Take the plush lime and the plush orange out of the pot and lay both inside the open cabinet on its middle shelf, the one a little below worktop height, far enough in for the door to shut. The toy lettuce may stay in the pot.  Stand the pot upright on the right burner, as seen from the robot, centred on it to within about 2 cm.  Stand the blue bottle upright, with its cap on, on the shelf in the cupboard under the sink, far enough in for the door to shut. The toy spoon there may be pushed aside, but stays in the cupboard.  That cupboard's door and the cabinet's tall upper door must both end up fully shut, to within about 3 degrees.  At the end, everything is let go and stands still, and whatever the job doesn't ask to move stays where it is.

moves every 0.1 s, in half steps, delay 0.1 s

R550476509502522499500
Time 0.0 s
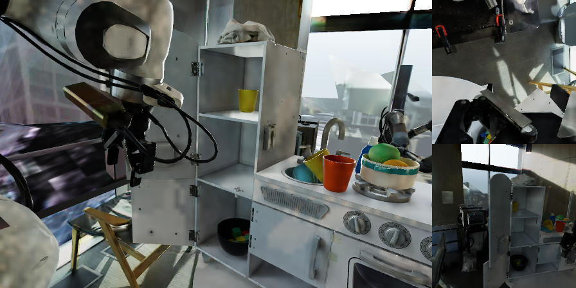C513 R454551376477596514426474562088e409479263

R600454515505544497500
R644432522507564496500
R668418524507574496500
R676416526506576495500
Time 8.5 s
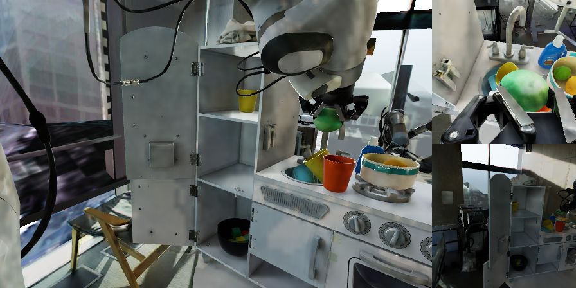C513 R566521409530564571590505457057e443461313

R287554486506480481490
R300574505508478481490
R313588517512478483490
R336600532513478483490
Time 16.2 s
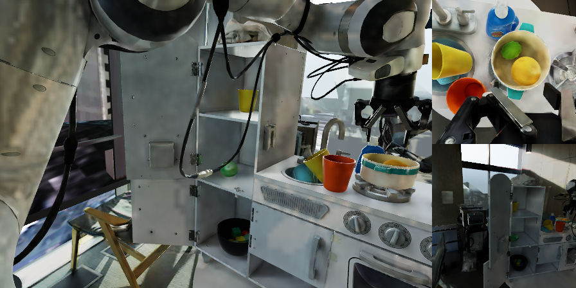C513 R608533398525594525582494443071e480478332

R533498502494508500500
R522494496494508500500
R519496493496508501500
R518500495496506499500
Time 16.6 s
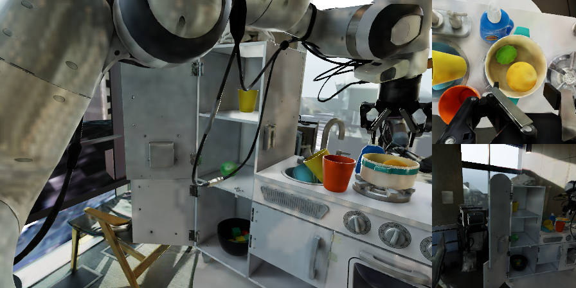C513 R610532399524594522581493441071e484482334

R515500498
R510500501
R504498501
R500496500
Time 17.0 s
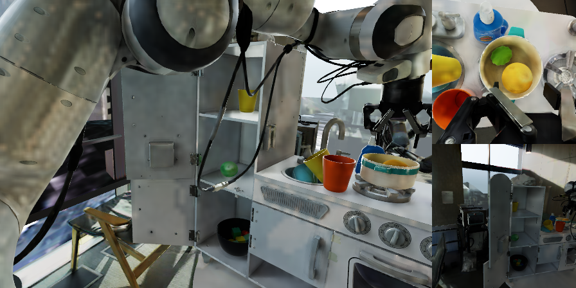C513 R612533399526594521579492440071e486483335

R496496499
R496498499
R496498499
R496500499
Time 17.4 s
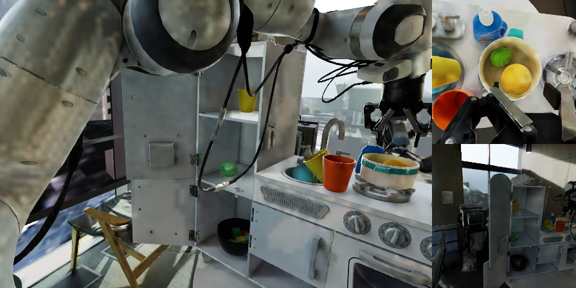C513 R612533399526594521579492440071e486484335

R496500499
R496500499
R496500499
R496500499
R496500499
R496500499
R497500497
R497500497
R497500497
R496500499
R494500498
R498538506500500500494
R502578515500500500494
R507586517501500498495
R514578517
R519562514
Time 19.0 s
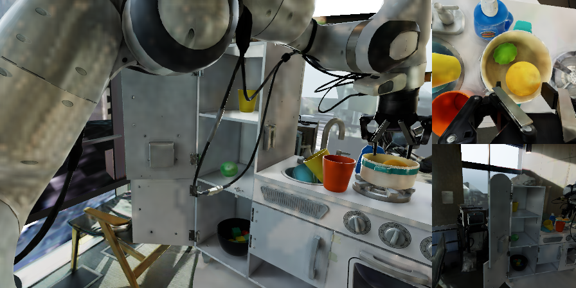C513 R611543400524595520580493440065e486484335

R521550513
R523546513504502495500
R521548513
R519540512
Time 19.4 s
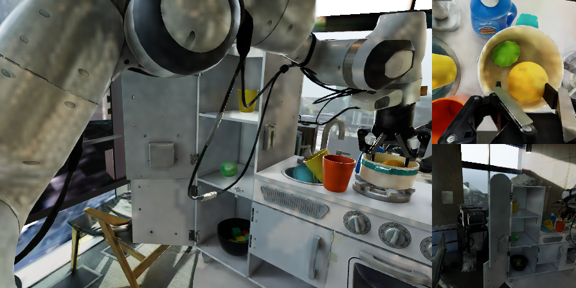C513 R611549400524595520579492440065e486484336

R519530512
R519516512
R519508512506500495500
R517506512506500495500
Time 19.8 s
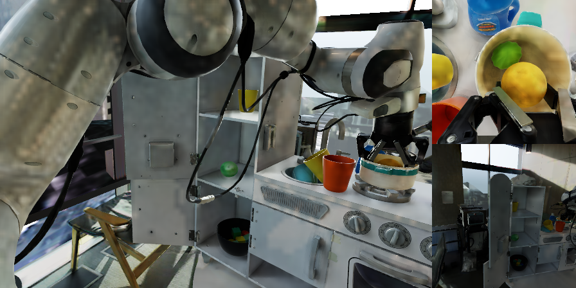C513 R612551400524595519579492440065e486485336

R517506512506500495500e505512512
R516508511505500497460e504510514
R512506510502500499460
R508502507501498498460
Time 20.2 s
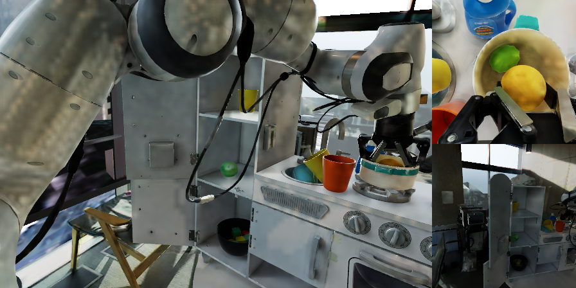C513 R613552401526594521578492438053e486485337

R505500506500498500460
R505500504500498500460
R505500504500498500460
R505500504
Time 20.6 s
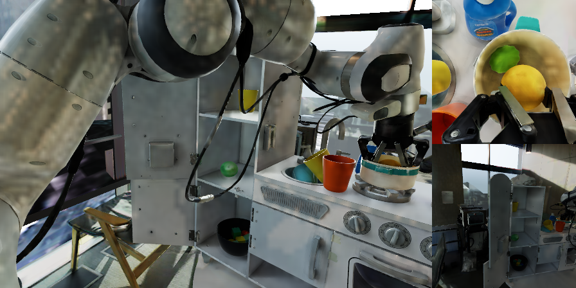C513 R613552401526594521579492439052e487486338

R504500501
hold
hold
hold
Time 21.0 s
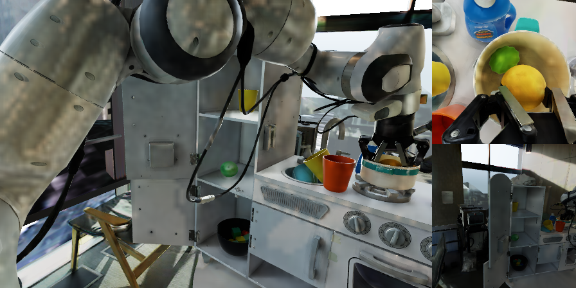C513 R614552402526594521579492439052e487486338

hold
R497502497
R497502497
R497502497
R497502497
R497502497
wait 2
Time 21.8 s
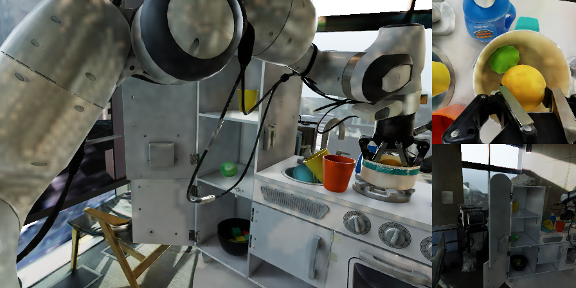C513 R614552402526594521579492439052e487486338

hold
R498460499502498499490
R497418497504498499490
R488368492517492493490
R476330489529486488490
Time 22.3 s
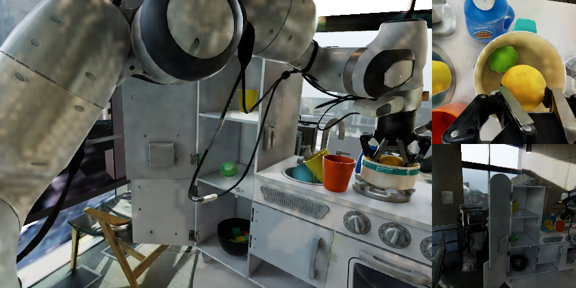C513 R615546402526594523579492440052e485484337

R424344483527468481490
R374370481521452477490
R326424487511442472490
R296464491501436469490
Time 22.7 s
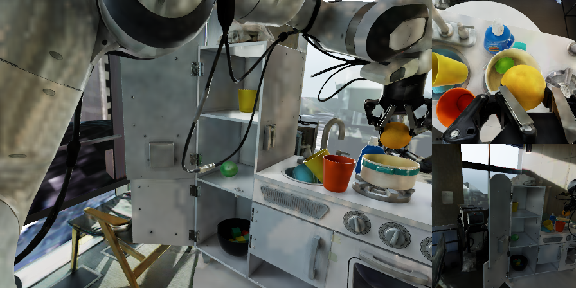C513 R607525401529587539589490456052e476475330

R279492492496434465490
R272504486494434463490
R274508482495434461490
R277508479493436460490
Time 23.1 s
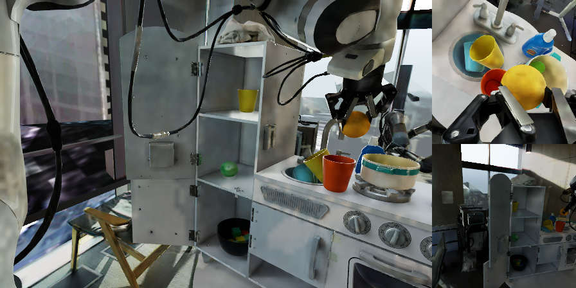C513 R580523403526584548597476490052e455464320

R281516484494436458490
R285524494494438457490
R295542507494440457490
R305556516494444457490
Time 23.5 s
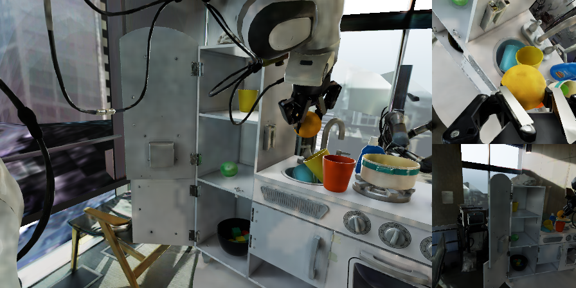C513 R552525405522581555589460523052e436460310

R322576530496450459490
R339590541498454460490
R363604553499462462490
R382614560500468465490
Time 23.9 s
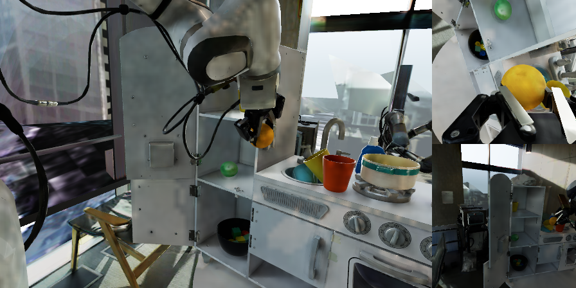C513 R527537414520577560572447545052e428460303

R398620567500472466490
R413622574500474466490
R443614579499478470490
R473600575497484474490
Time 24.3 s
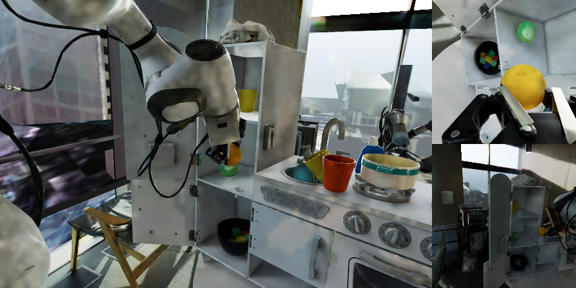C513 R511555427520573565557437553052e434460307

R498566554498490480490
R532550568499494481490
R552542585501496482490
R574540600501498482490
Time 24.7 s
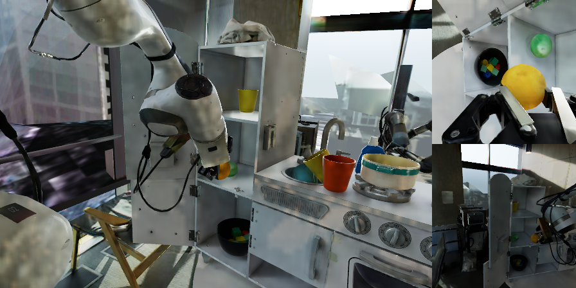C513 R510565436520571567551434555052e442462322

R588544610500500485490
R592548611501500490490
R592548609500500492490
R576542588500502492490
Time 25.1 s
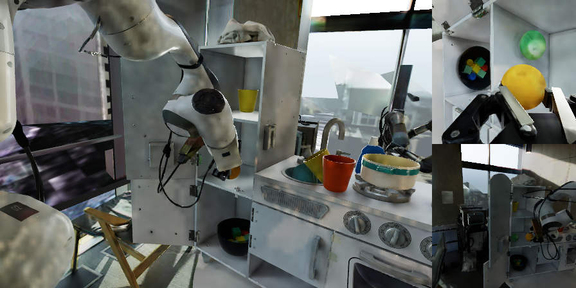C513 R520571452522569569547431554052e447467339

R561534567500502494490
R543532551
R532528541
R522518525
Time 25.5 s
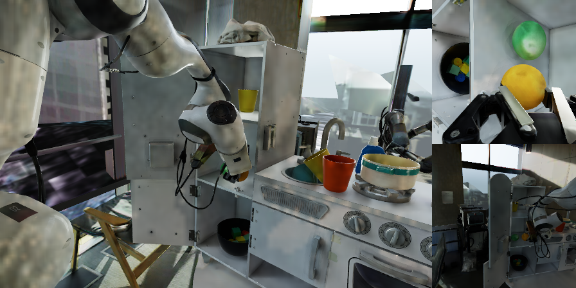C513 R527577462523569569546430554052e451473350

R515510513
R510502501
R507496496
R506494493
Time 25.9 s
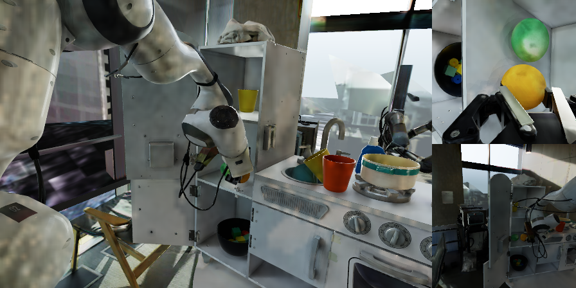C513 R528579464524569569546430554052e452475354

R505496491
R503496490501502498518
R500496494500502500518
R497496495500500500518
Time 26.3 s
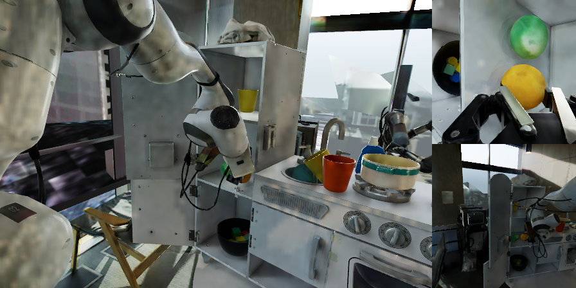C513 R530579464525568569546429554058e452475354

R495496496498500499513
R495496496e490496499
R497494497
R497496495
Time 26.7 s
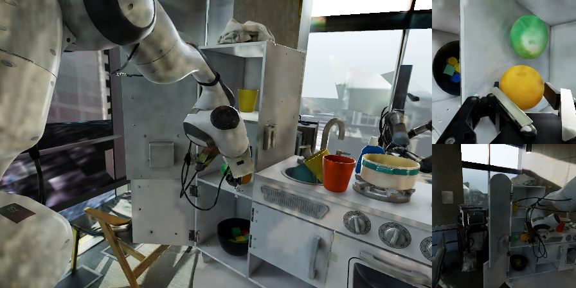C513 R529579464525568569546429554071e452475353

R495498494
R495500494
R495502494
R496504493
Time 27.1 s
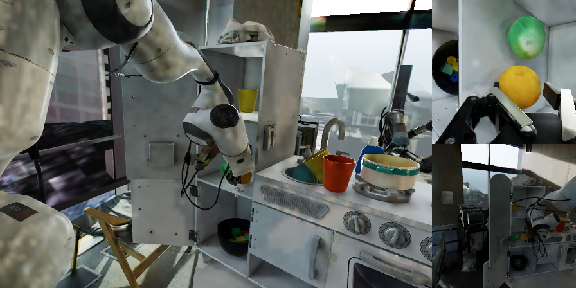C513 R529578464525568569545429554071e451475353

R498504493
R497502495
hold
hold
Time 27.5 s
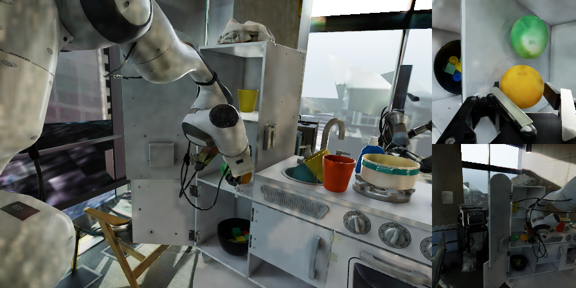C513 R529578463525569568546430554071e451475353

hold
hold
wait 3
R484472464
R466442425
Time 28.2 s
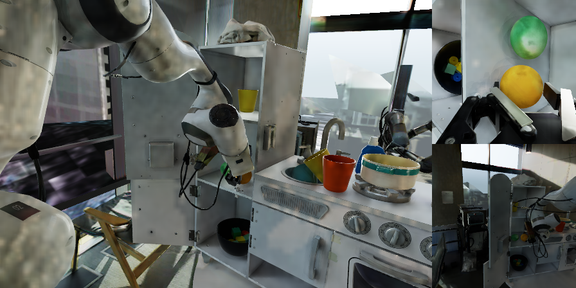C513 R529578463525569568545430555071e450473350

R450420389503502503500
R436406366506504508500
R429424347509512517490
R425446333511518526490
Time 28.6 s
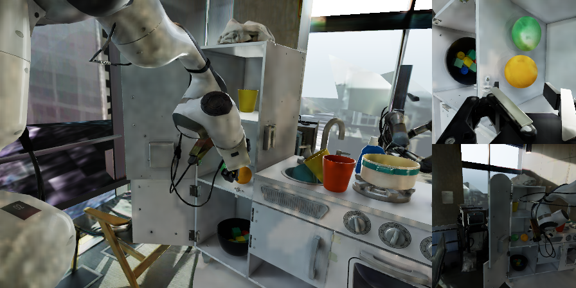C513 R524567447527569567549430552069e447466336

R429478326512524535483
R438496325513530541492
R472518335515536546485
R505530345519540549492
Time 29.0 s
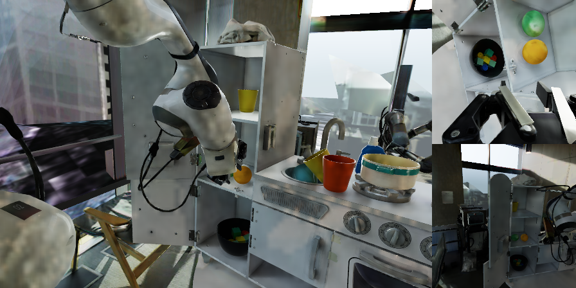C513 R516567422524571566569439539051e443461315

R551546371520542550490
R584556396520542550500
R614562421519540548495
R632568442516538543500
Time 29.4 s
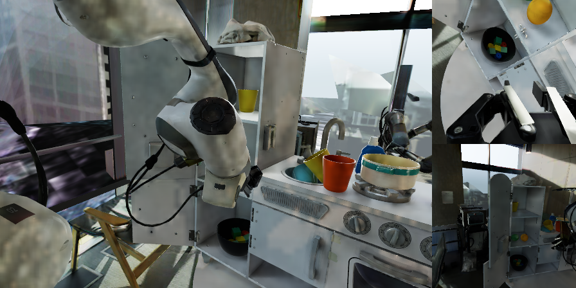C513 R524575402521570568589457517041e444461307

R647576455513538541500
R662582463509538538500
R671588468507538538500
R675592467507538538500
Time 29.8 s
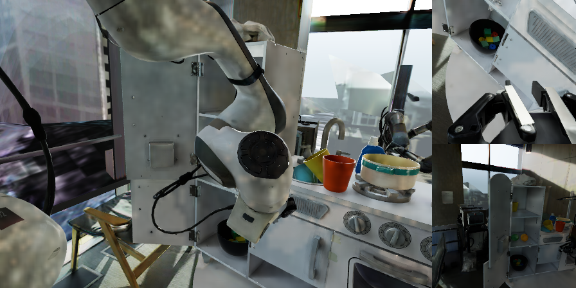C513 R541585392519570569597478495038e452463317

R677596466507538540494
R680596464507538538494
R640574479505526526495
R597550496502514513500
